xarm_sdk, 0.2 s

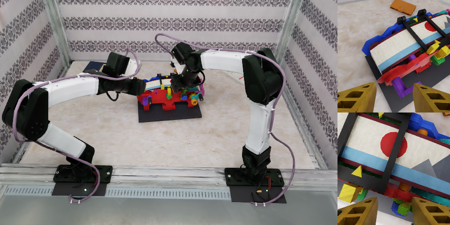R 343 -46 134, 46 21 -86, 45 -89 2, 34. L 300 129 173, 70 -36 -61, -41 -91 7, 36. Camera -534 -14 820, 73 2 -69, 2 -100 0
right.set_servo_cartesian([342.7, -46.3, 133.8, 178.8, -30.2, 27.3])
right.set_gripper_position(314)
left.set_servo_cartesian([299.8, 129.4, 173.5, 173.1, -52.1, -18.6])
left.set_gripper_position(329)

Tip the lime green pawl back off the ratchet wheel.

right.set_servo_cartesian([325.9, -44.3, 135.7, 179.2, -26.6, 27.2])
right.set_gripper_position(309)
left.set_servo_cartesian([299.9, 129.6, 173.5, 173.1, -52.1, -18.6])
left.set_gripper_position(330)
